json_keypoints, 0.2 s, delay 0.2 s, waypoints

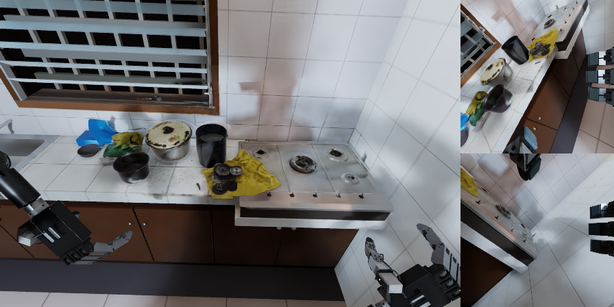R 391 -468 225, 94 1 -35, -2 100 -4, 114, tips -112 -40 144, -162 -174 131, -137 -196 131, -110 -215 123. L 457 443 220, 92 0 -39, -12 -95 -28, 114, tips -112 41 144, -162 175 129, -136 196 130, -110 216 121. Base. Camera 39 2 823, 79 0 -61, 1 -100 1
{"right": {"points": [278.1, -469.5, 267.1, 392.1, -535.4, 227.6, 389.0, -401.5, 222.8], "thumb": [-111.9, -40.3, 144.3], "index": [-161.7, -173.7, 130.5], "middle": [-136.5, -196.1, 130.5], "ring": [-109.9, -215.0, 122.5]}, "left": {"points": [346.2, 442.7, 266.6, 449.1, 378.9, 201.6, 464.7, 506.7, 239.0], "thumb": [-111.6, 41.3, 144.1], "index": [-161.8, 175.5, 129.5], "middle": [-135.8, 196.5, 129.6], "ring": [-109.5, 215.9, 121.3]}, "base": [0.0, 0.0, 0.000]}

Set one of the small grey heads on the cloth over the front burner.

{"right": {"points": [278.1, -469.5, 267.0, 392.0, -535.4, 227.5, 389.0, -401.6, 222.7], "index": [-160.9, -172.8, 131.0], "middle": [-135.7, -195.1, 131.0], "ring": [-109.2, -214.1, 123.0]}, "left": {"points": [345.6, 442.8, 266.1, 448.4, 379.1, 200.8, 464.1, 506.8, 238.3], "thumb": [-111.8, 41.3, 144.1], "middle": [-135.3, 196.0, 129.8]}, "base": [25.5, 15.3, -0.009]}
